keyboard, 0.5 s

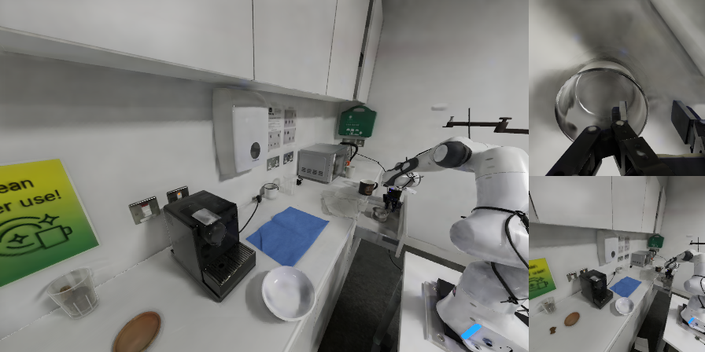R 880 637 1006, 0 100 -1, 18 0 -98, 45. Camera 544, 0 36 93, 100 0 0

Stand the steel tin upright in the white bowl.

> a4 f42 q5
